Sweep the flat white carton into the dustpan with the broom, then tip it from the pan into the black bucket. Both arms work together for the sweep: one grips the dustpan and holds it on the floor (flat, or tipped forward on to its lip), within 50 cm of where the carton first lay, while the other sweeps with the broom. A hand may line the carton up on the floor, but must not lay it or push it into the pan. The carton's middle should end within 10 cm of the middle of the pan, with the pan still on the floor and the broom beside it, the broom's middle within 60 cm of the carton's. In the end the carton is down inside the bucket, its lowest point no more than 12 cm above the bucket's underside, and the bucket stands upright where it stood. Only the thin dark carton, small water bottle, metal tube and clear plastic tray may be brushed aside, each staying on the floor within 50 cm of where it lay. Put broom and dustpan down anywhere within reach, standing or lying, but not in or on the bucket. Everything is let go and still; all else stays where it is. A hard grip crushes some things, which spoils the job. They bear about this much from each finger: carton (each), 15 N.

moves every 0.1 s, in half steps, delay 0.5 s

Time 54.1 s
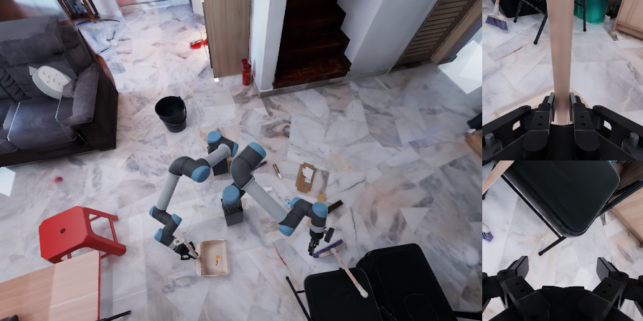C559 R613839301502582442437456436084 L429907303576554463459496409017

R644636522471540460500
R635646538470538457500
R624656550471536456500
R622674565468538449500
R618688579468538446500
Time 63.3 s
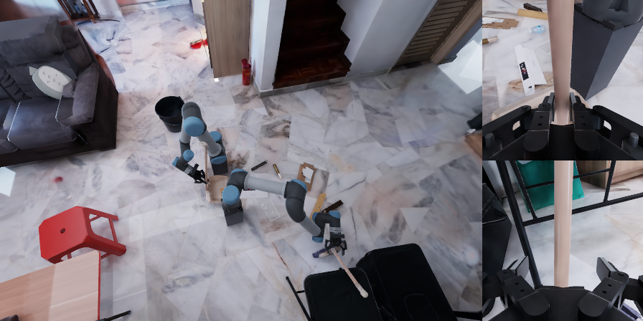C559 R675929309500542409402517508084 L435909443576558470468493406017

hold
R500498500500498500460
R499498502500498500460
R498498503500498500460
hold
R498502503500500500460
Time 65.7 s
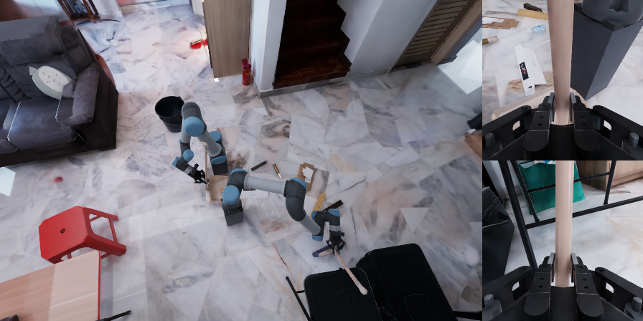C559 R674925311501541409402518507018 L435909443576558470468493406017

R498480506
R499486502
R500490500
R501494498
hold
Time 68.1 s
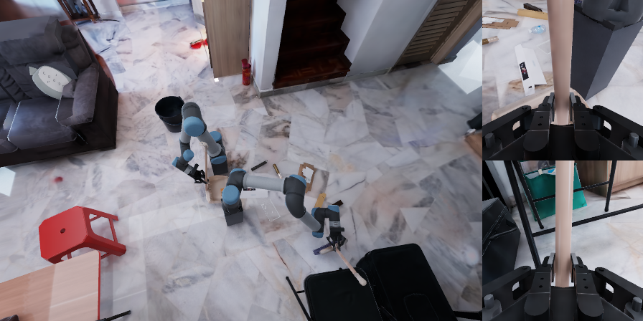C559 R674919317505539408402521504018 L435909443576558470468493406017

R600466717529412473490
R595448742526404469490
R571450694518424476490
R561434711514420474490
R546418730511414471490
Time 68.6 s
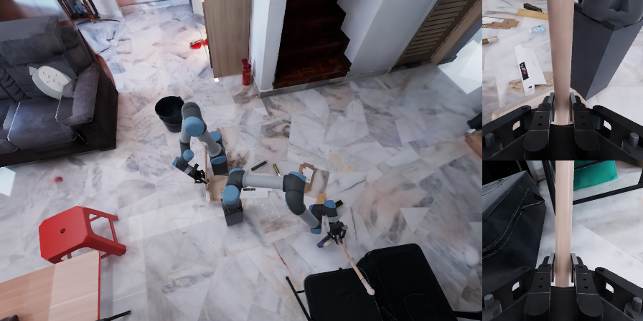C559 R686922334533551420407531482018 L435909443576558470468493406017

R532400761507404467490
R519412713505422473490
R502400729501418468490
R483390737500416467490
R480410689498434473490
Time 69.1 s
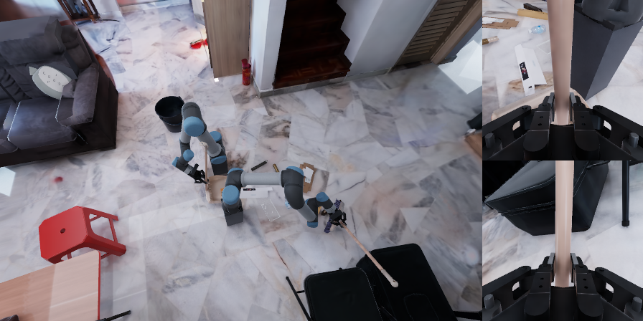C559 R698917365569552449427546449017 L435909443576558470468493406017

R462398706496428469490
R443394710494426465490
R425386720491422461490
R435408674493438470490
R425410668491440469490
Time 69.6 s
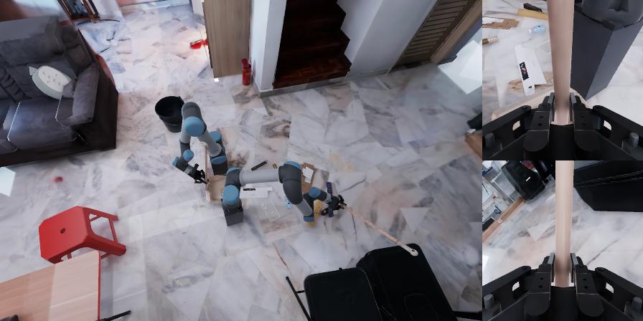C559 R700903399590540486463556426017 L435909443576558470468493406017

R422416654492446471490
R418420645491448473490
R423430626492456476490
R437444595494466480490
R457460565495478485490
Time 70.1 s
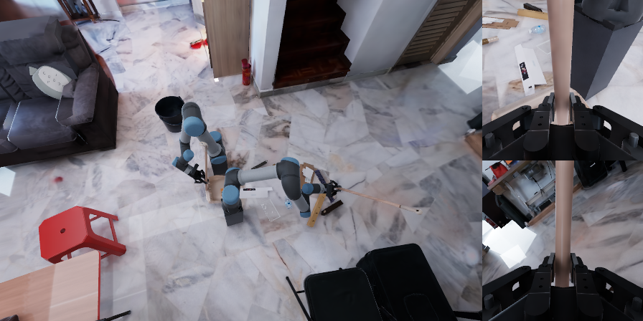C559 R692891426595526516498557418017 L435909443576558470468493406017

R473472540496486491490
R483482523499492494490
R490486512
R495488508
R496488507
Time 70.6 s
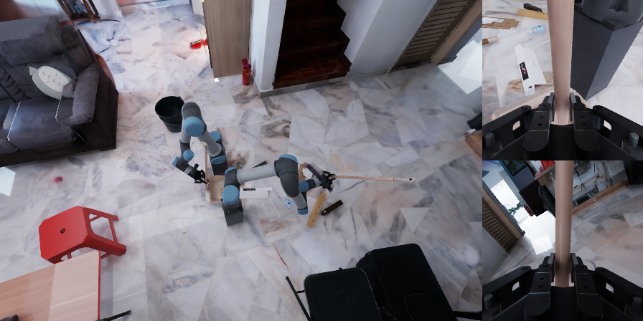C559 R681881446591515539526552419017 L435909443576558470468493406017

R497490505
R498492503
R499496502
hold
hold
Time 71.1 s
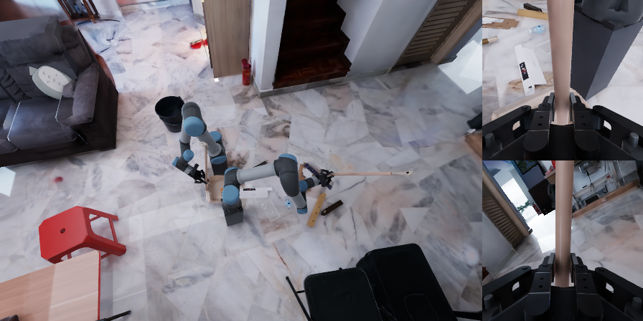C559 R679880448590514542530551419017 L435909443576558470468493406017

R501502503
R499502513500494500490
R495502530501488498490
R490500550502478497490
R483500572503470495490
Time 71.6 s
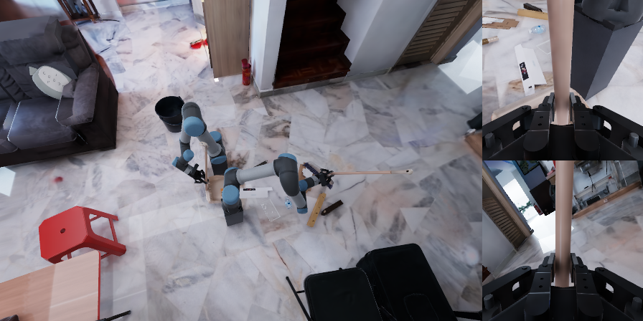C559 R679878449590513542530551420017 L435909443576558470468493406017

R474502594504460493490
R462506613504450490490
R448506628504442490490
R433508640505434489490
R414512647503426488490
R396514650504420486490
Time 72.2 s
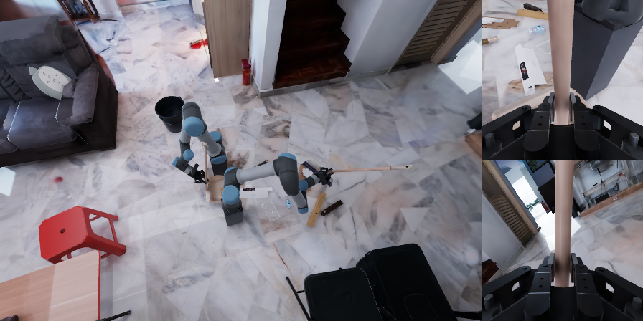C559 R678877454586511549537551423017 L435909443576558470468493406017

R377518647502414485490
R359524641502410485490
R342530627501406484490
R327538613501402484490
R314546593499400483490
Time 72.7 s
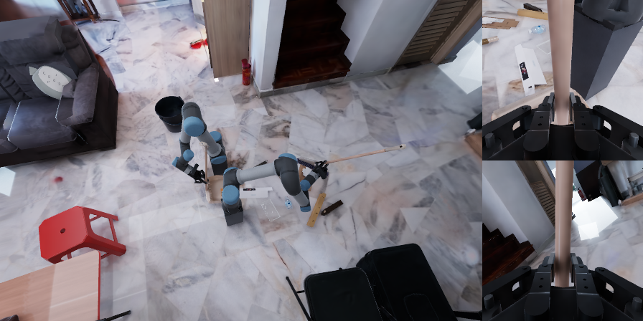C559 R670877474568505573562550439018 L435909443576558470468493406017

R305554573497398482490
R299562548497398482490
R300568525495398482490
R303576501493398481490
R310582479493400481490
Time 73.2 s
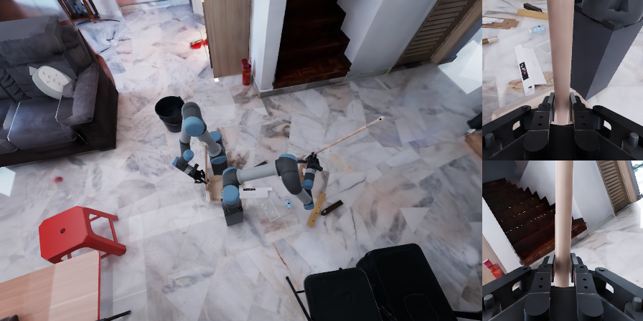C559 R646879496522500598588542480018 L435909443576558470468493406017

R321588458490402482490
R334590440490404482490
R353592426489408484490
R369590415489412484490
R388588408488418485490
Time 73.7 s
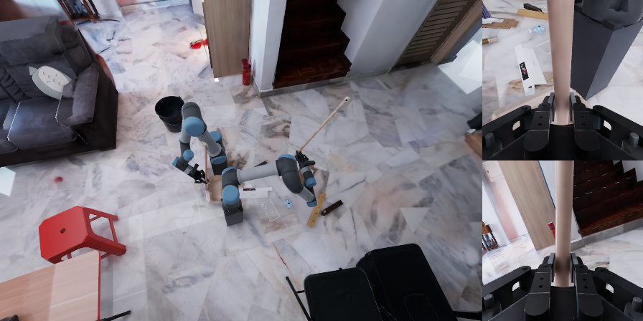C559 R615887502469502595590533529018 L435909443576558470468493406017

R406584405488424485490
R422580406489430488490
R438572411490438489490
R451564420489446491490
R464556430491454492490
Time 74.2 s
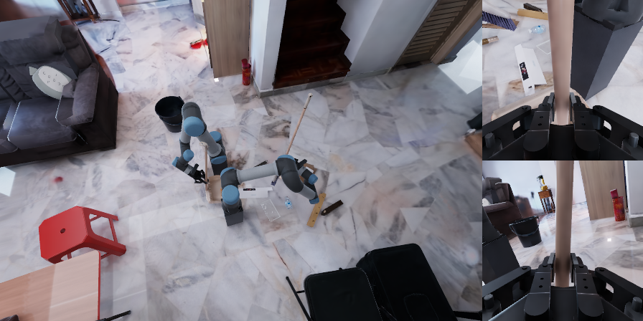C559 R592899493429512569569527567018 L435909443576558470468493406017

R474546443494464494490
R483534459495474497490
R488524474497484498490
R493516484497492501490
R495512492
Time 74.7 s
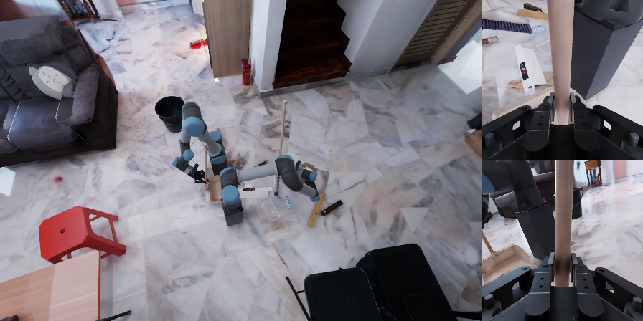C559 R582909480411521541545527585018 L435909443576558470468493406017

R498510496
R498510499
R498508499
R498506499
hold
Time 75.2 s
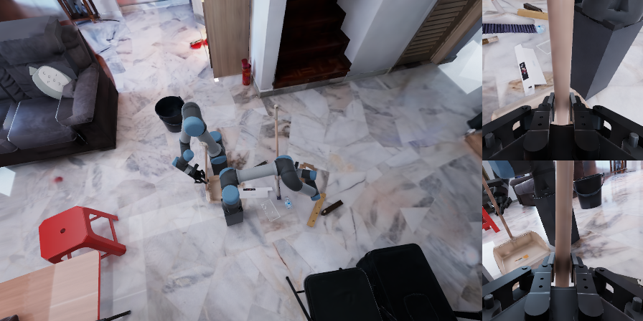C559 R580912475408524531537528589018 L435909443576558470468493406017

hold
hold
hold
hold
hold
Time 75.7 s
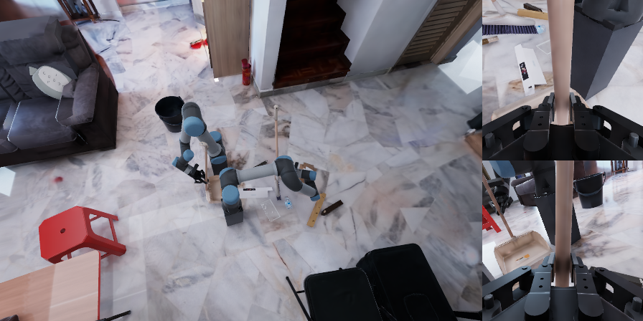C559 R579914474408523530536529589018 L435909443576558470468493406017

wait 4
R494504501 L503512499
R490512501502500497490 L504524500
R490512501 L504524500
R486518500 L506528502
R483520501503502495490 L504530500
R483526501 L504528500
R486530500 L504526500
R488534500 L504522500
R490538501 L504518500
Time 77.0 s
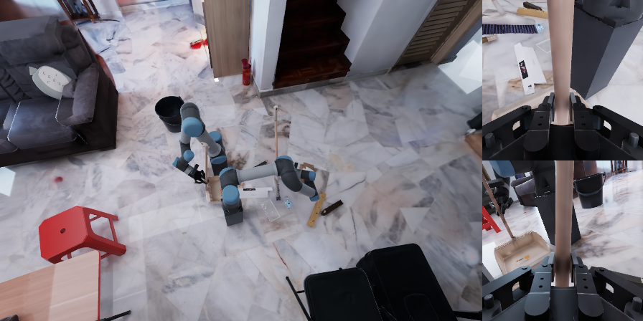C559 R578915474408523531537528589018 L435912443575558470468492406017

R490540501 L504516500
R490540501 L504512500
R484536499 L503512499
R477530499 L503510499
R467522500 L503508499
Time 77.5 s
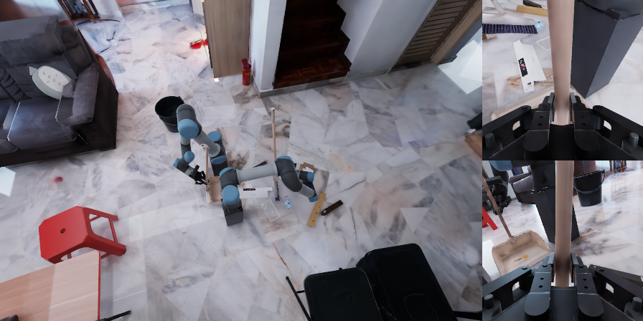C559 R576919474408525532538527589018 L435915443575558470468492406017

R458516499 L503506499
R453510499 L503504499
R451506500
R452502501
R452500501
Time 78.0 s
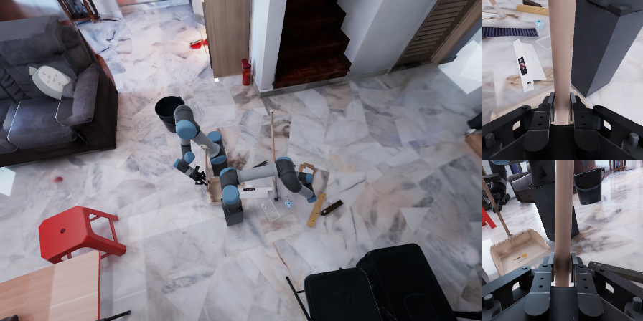C559 R574923474409525532538527589018 L435917443575558470468493406017

R451500500
R451498500
R451498500
R452498501
R452498501
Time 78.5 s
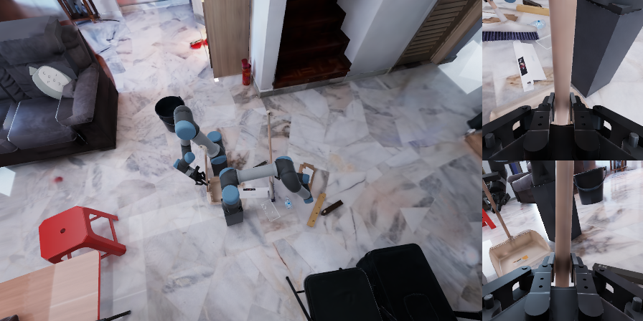C559 R567925474408524532538527589018 L435917443576558470468493406017

R452498501
R451498500
R451500500
R453500499
R452500501
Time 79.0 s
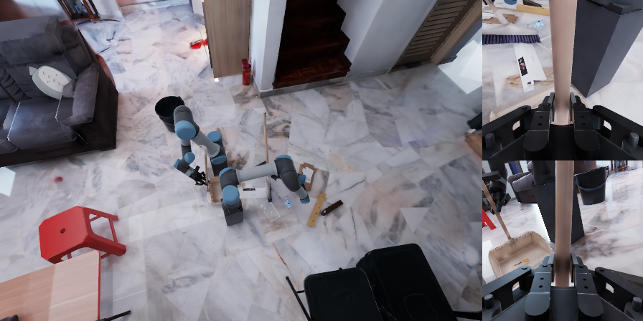C559 R560925473408524532538527589018 L435917443576558470468493406017

R452498501
R451498500
R451498500
R453498499
R453500499
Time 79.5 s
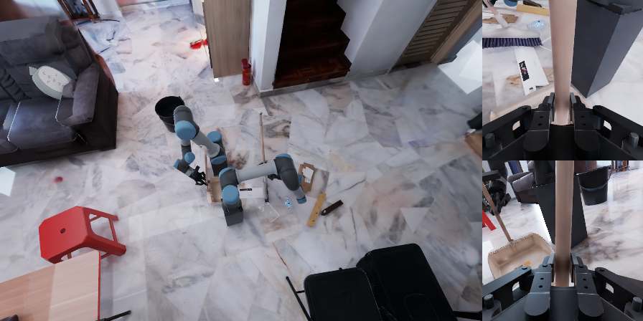C559 R553925473408524532538527589018 L435917443576558470468493406017

R455500500
R457500501
R460500500
R461500502
R464498501
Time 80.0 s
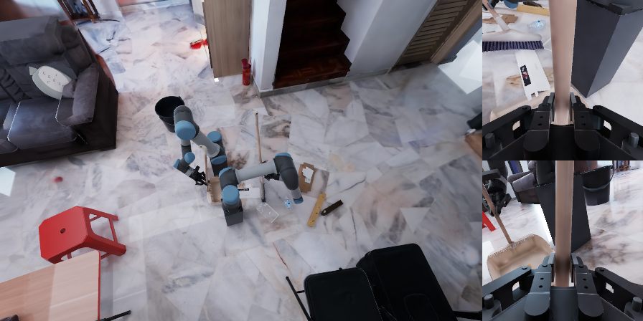C559 R546924472408524532538527589018 L435917443576558470468493406017

R471498501
R474498500
R476500501
R478500501
R478500501
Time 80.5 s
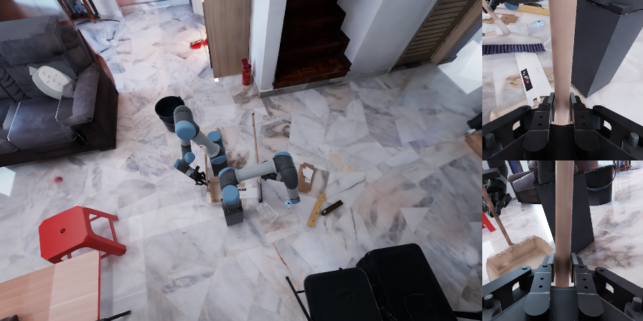C559 R540925472408524532538527589018 L435917443576558470468493406017

R480500502
R483500501
R483500501
R486500500
R487500501
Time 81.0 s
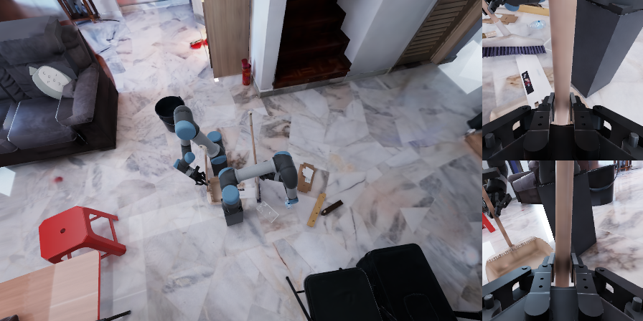C559 R536924472408524532538527589018 L435917443576558470468493406017

R487500501
R489500502
R490500501
R490498501
R490498501
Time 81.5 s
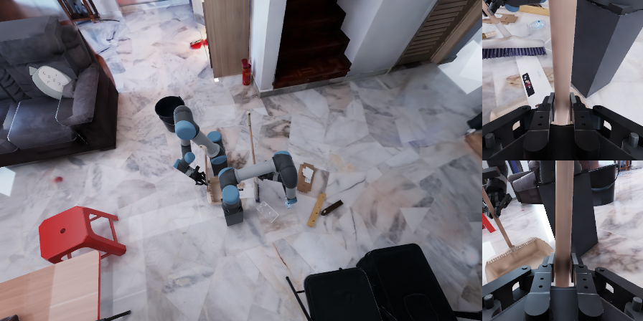C559 R534925472408524532538527589018 L435917443576558470468493406017

R490498501
R490500501
R492500502
R492500502
R492500502
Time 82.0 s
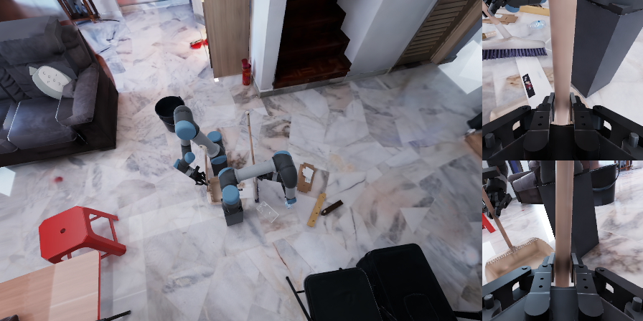C559 R532924472408524532538527589018 L435917443576558470468493406017

R492500502
R492500502
R494500501
hold
hold
